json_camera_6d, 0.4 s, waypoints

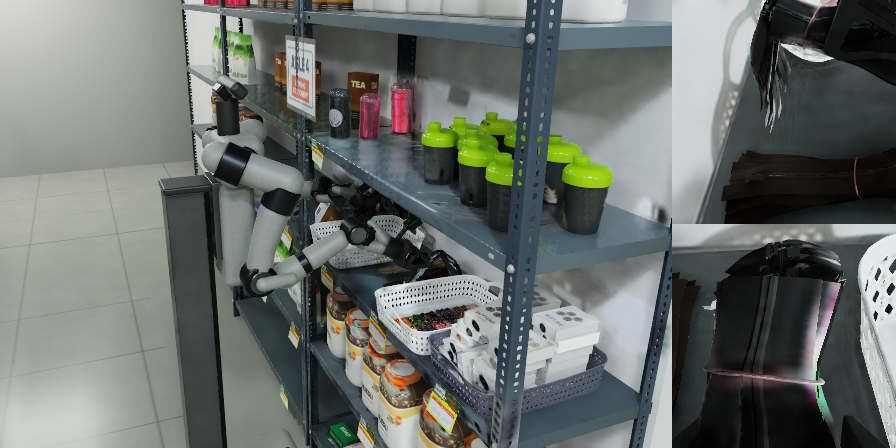R 251 108 1783, 86 38 35, 25 29 -92, 39. L 156 -9 1895, 70 54 -47, -69 67 -27, 77. Camera 815, 0 -94 -34
{"right": {"position": [0.251, 0.108, 1.783], "rotation": [0.449, -0.880, -0.154, 0.250, 0.289, -0.924], "gripper": 0.039}, "left": {"position": [0.156, -0.009, 1.895], "rotation": [-0.167, -0.515, -0.841, -0.692, 0.668, -0.272], "gripper": 0.077}}

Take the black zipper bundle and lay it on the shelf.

{"right": {"position": [0.227, 0.148, 1.783], "rotation": [0.615, -0.787, -0.045, 0.300, 0.287, -0.910], "gripper": 0.000}, "left": {"position": [0.156, -0.009, 1.895], "rotation": [-0.170, -0.510, -0.843, -0.694, 0.669, -0.266], "gripper": 0.078}}
